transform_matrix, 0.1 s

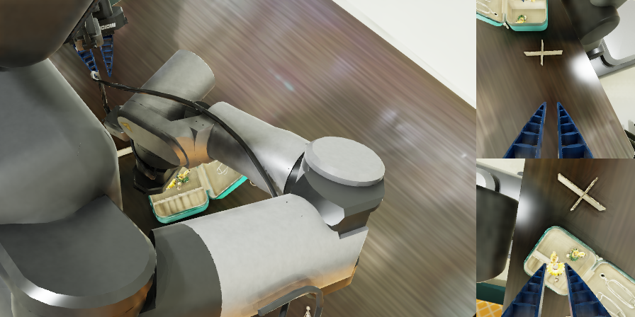R 198 37 64, -4 12 -99, 95 32 0, 25. L 224 268 104, -18 -47 -86, -94 34 0, 15. Camera 32 -357 955, 28 35 -89, 78 -62 0
right matrix: -0.319 0.947 -0.045 0.198 0.939 0.322 0.124 0.037 0.131 -0.003 -0.991 0.064; gripper: 0.025
left matrix: -0.296 -0.939 -0.177 0.224 -0.812 0.344 -0.471 0.268 0.503 0.004 -0.864 0.104; gripper: 0.015

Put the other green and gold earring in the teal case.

right matrix: -0.348 0.936 -0.050 0.197 0.927 0.352 0.132 0.054 0.141 -0.001 -0.990 0.054; gripper: 0.019
left matrix: -0.295 -0.939 -0.177 0.224 -0.812 0.344 -0.471 0.268 0.503 0.005 -0.864 0.104; gripper: 0.016
